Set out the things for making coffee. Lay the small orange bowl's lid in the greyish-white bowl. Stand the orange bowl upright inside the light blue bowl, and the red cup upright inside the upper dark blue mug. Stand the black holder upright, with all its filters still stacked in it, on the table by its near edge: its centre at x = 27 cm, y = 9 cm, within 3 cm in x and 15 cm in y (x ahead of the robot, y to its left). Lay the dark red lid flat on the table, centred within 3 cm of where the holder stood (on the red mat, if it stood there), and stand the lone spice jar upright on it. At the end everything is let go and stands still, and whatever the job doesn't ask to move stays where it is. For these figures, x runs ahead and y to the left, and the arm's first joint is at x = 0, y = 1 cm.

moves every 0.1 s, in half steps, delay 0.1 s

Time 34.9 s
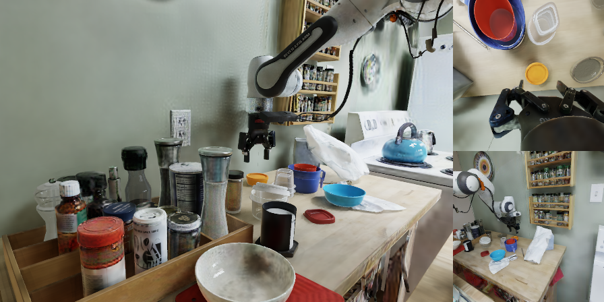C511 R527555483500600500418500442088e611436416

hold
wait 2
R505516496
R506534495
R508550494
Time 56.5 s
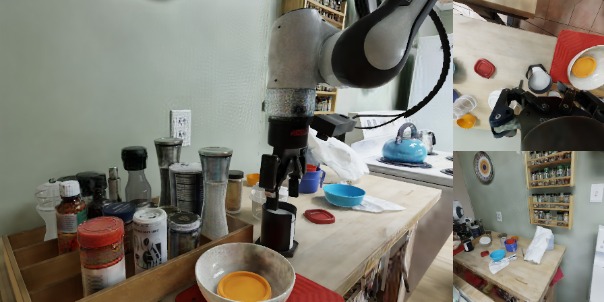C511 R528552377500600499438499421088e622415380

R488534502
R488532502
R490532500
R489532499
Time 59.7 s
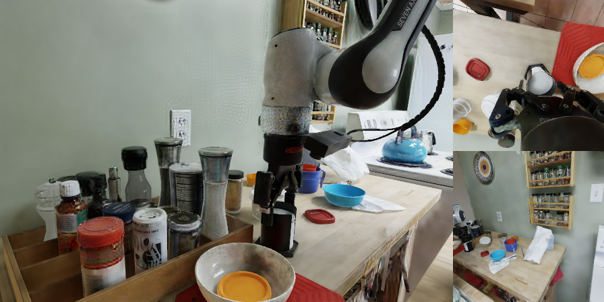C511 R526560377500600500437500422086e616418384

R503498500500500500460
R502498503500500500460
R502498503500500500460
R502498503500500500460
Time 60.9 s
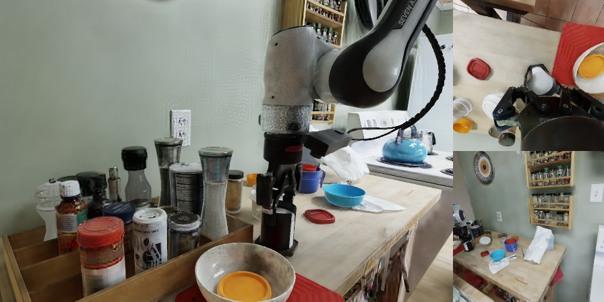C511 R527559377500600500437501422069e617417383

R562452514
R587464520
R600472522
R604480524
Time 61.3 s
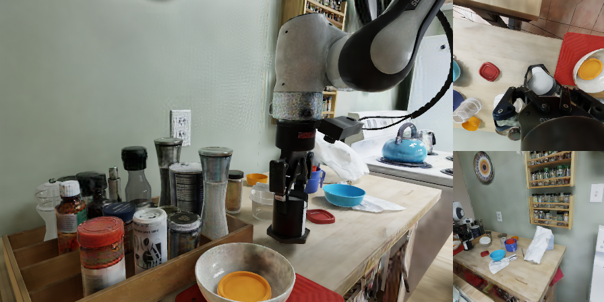C511 R534553379501600499437500422069e625413378

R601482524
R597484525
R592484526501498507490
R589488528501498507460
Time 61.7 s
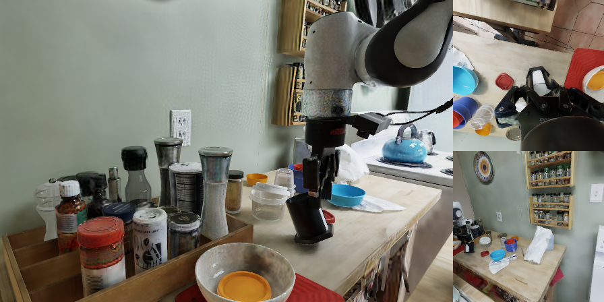C511 R550551382503600499437501422056e637410369

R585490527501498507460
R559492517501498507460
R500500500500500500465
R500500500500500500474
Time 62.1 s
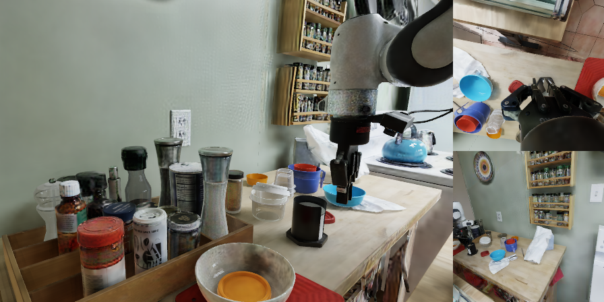C511 R563551387503600500437502422022e647409362

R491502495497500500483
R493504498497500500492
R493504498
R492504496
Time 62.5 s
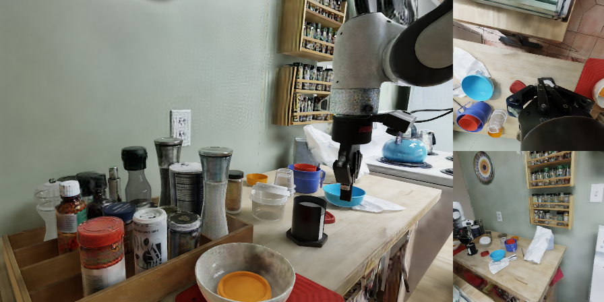C511 R563551387503600500437502422000e648409361

R479486496497500500540
R465468498498500501540
R443458499497500502540
R430454499498500504540
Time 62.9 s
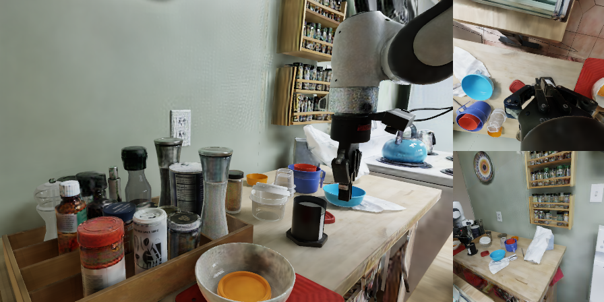C511 R562549387503600500437502422016e648409361

R439464500497502502540
R443476502498502501540
R447486504497502500540
R448492503499502498540
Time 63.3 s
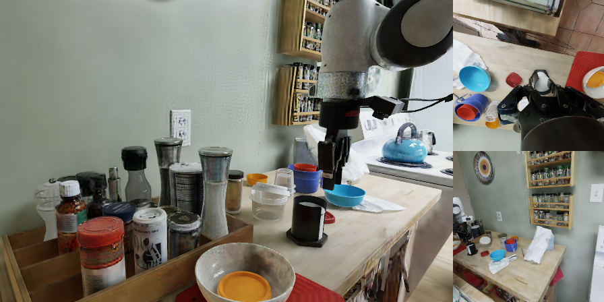C511 R555543387501600500438500422051e648409361

R452496500497502500532
R456500499497504500524
R462504500497504500515
R464508500499504498507
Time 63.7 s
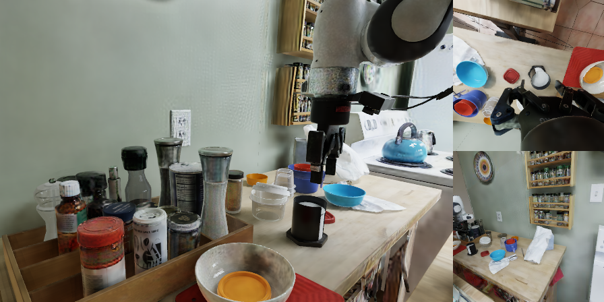C511 R550542387500600500438500422085e645409363

R463510499
R463512499
R462514497
R468512498
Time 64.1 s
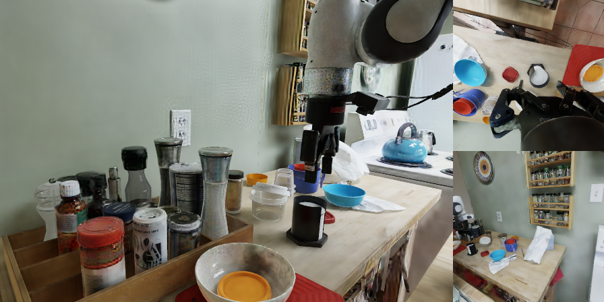C511 R548542387500600500438500422088e643409365

R472510497
R476508499
R478506498
R479506499
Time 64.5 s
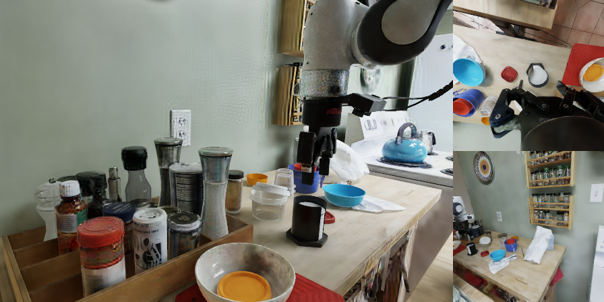C511 R547543387501600499437500422088e641409366

R480506498
R486506498
R490504500
R496502501
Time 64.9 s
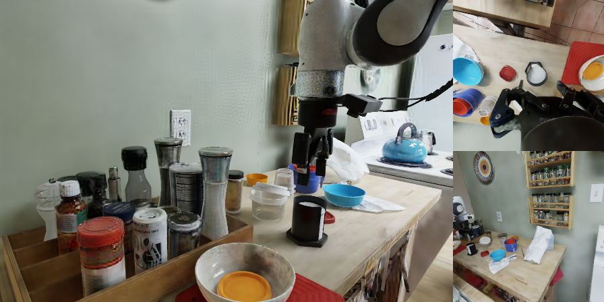C511 R545543387501600499437500423088e639410367

hold
hold
hold
hold
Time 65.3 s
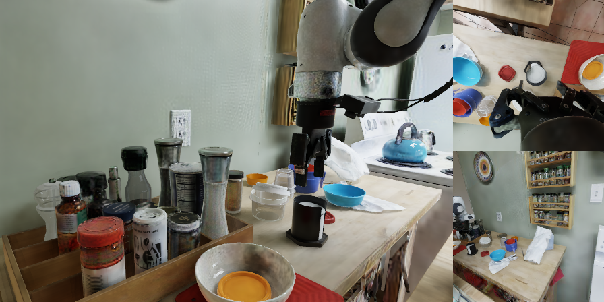C511 R544544387501600499437499423088e638410368

R503498500
R504498502
R504498502
R504498502
R504498502
R504498502
R504498502
R504498502
R504498502
R503500500
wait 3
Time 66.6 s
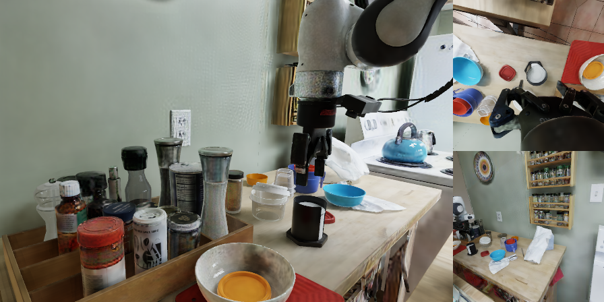C511 R544543387501600499437500423088e639410368

hold
R504518499
R507538499
R509554498
R506562498
R501560494
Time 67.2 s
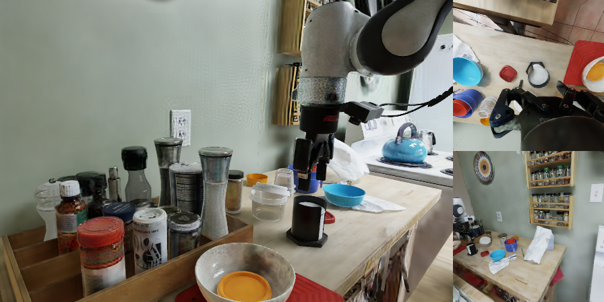C511 R546547388500600501437500422088e638410369

R495546494
R492540496
R492534496
R492532496
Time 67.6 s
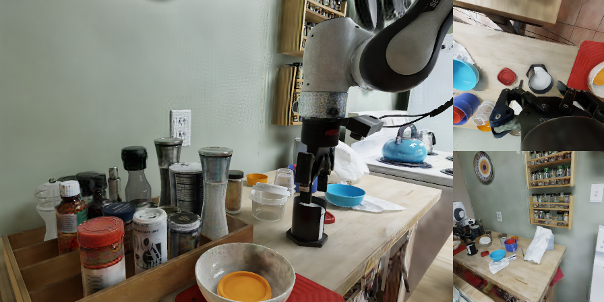C511 R547553387500600501437500422088e634410372

R492532496
R492528496
R493528498
R493530498
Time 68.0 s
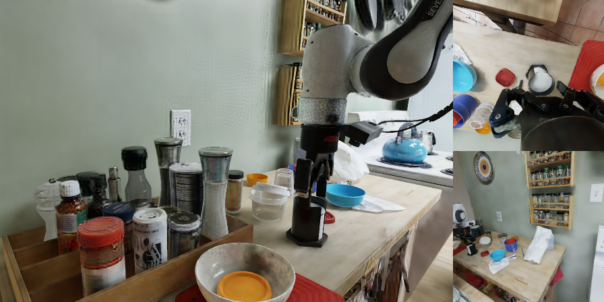C511 R546556387500600501437500422088e632411374

R493526498
R494522499
R494518499
R494514499
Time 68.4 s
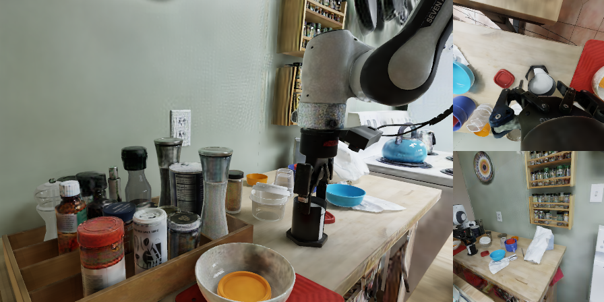C511 R546558387500600500437500422088e630412376

R494512499
R494510499
R494510499
R493506501
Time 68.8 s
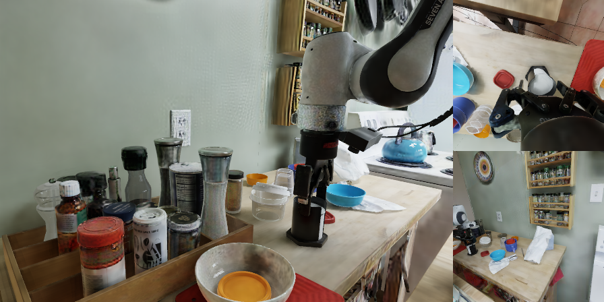C511 R546559387500600500437500422088e629412376

R493504501
R493500501
R496498501
hold
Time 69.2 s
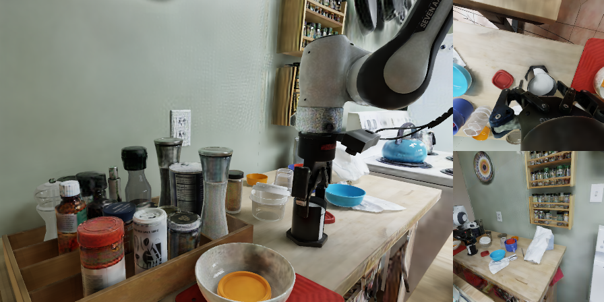C511 R546560387500600499437499423088e628412378

hold
hold
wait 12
R503498500500498500460
R502498499500498500460
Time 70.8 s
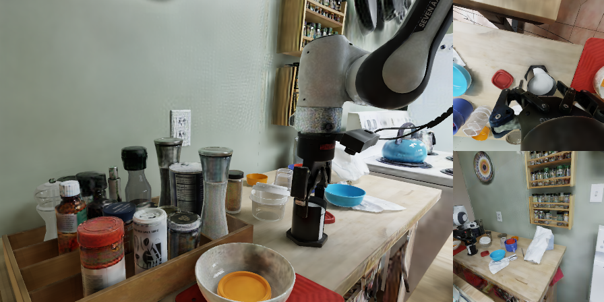C511 R545560387501600499437499423086e628412378

R500498500500498500460
R500498500500498500460
R502498499500498500460
R500498500500498500460
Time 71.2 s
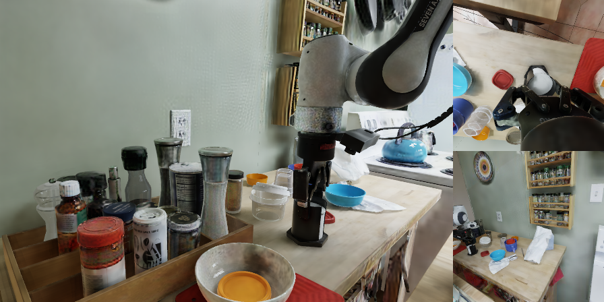C511 R546559387501600499437500423069e628412378

R500498500500498500460
hold
hold
hold
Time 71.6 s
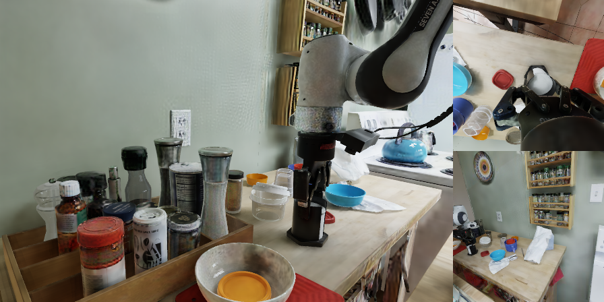C511 R546559387501600499437500422069e628412378

hold
R502480499
R504460499
R529450497
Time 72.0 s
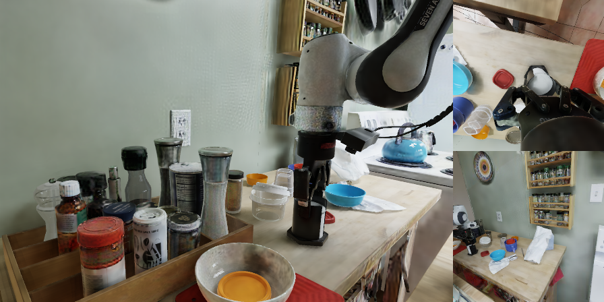C511 R546559387501600499438500422069e629412377

R549448494
R573458492
R589468493
R599480495
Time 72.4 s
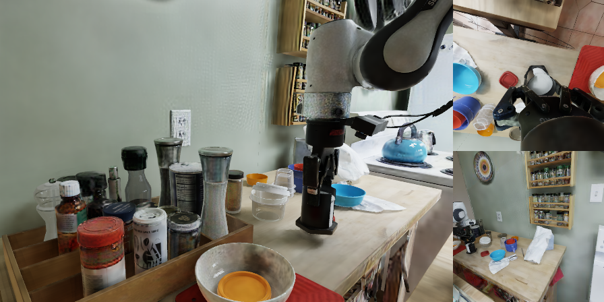C511 R552552387502600498438499422069e637410369

R596486498
R571490499
R554504497
R540516496
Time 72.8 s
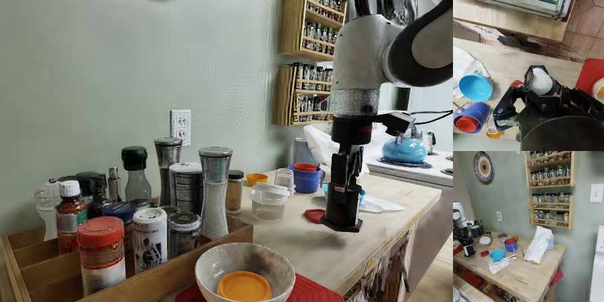C511 R564551387502600499438501422069e648409361

R530524496
R516530498
R503530498498502507490
R495530497498502507490
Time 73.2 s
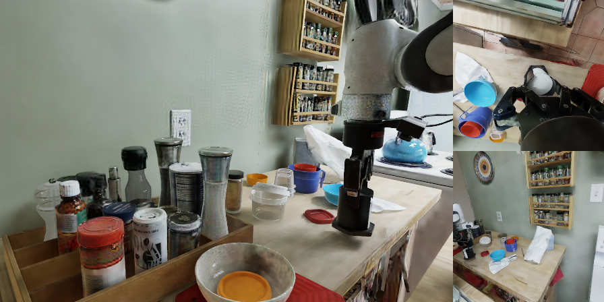C511 R570553387503600500438502422069e651409359

R491530495497502505490
R488528492497502505490
R487530493
R487530493
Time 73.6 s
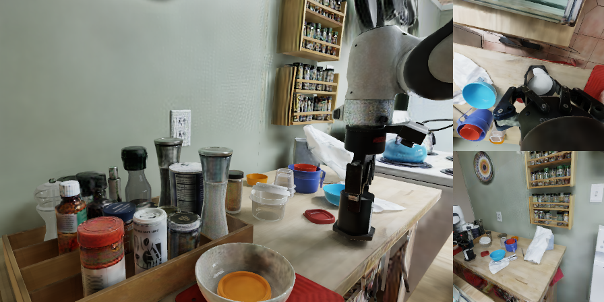C511 R571556387502600500438501422069e649409360

R488528494
R488524494
R489520496
R488516497
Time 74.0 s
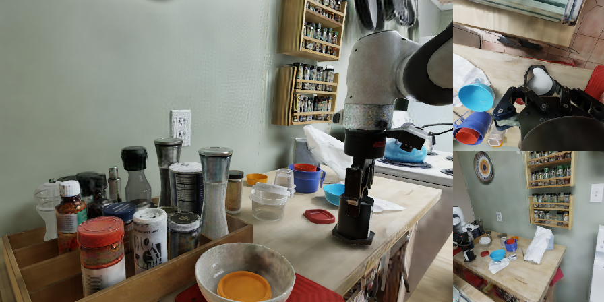C511 R570558387502600499438500422069e647409362

R489512499
R489512499
R489512499
R490512498
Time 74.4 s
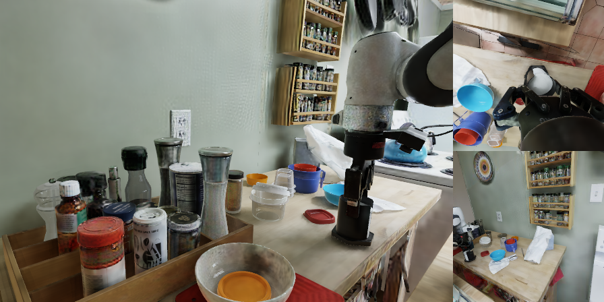C511 R570558387501600499438500422069e646409363

R495510497
R497506500
R498500501
hold
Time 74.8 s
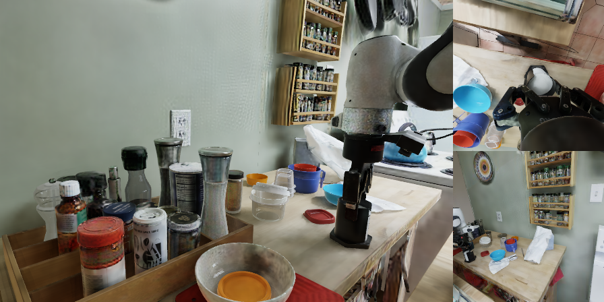C511 R569560387500600499438499422069e644409364

hold
R498500501500502500519
R500500500500502500519
R499500498500500500519
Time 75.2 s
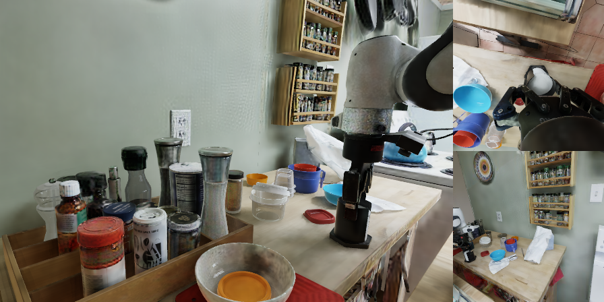C511 R569560387500600499437499422072e644409364

R499500498500500500513
hold
hold
hold
